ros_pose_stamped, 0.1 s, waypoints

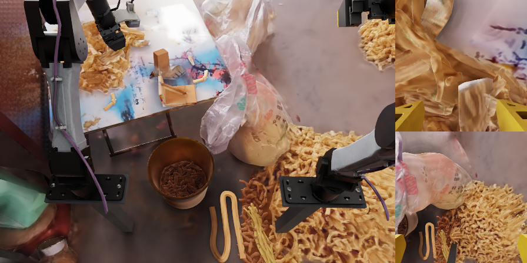R 279 -355 317, 50 -1 -87, 1 -100 2, 93. L 492 300 70, 10 -7 -99, -88 -48 -6, 57. Camera -244 0 718, 51 2 -86, 2 -100 -1
right_pose: {position: {x: 0.2791, y: -0.3549, z: 0.3174}, orientation: {x: 0.966, y: 0.010, z: 0.259, w: 0.010}}
right_gripper: {position: 0.0930}
left_pose: {position: {x: 0.4920, y: 0.2997, z: 0.0697}, orientation: {x: 0.858, y: -0.510, z: 0.063, w: 0.005}}
left_gripper: {position: 0.0575}

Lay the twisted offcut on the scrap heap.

right_pose: {position: {x: 0.2790, y: -0.3549, z: 0.3175}, orientation: {x: 0.966, y: 0.010, z: 0.259, w: 0.009}}
left_pose: {position: {x: 0.5181, y: 0.2549, z: 0.0905}, orientation: {x: 0.820, y: -0.563, z: 0.099, w: -0.018}}
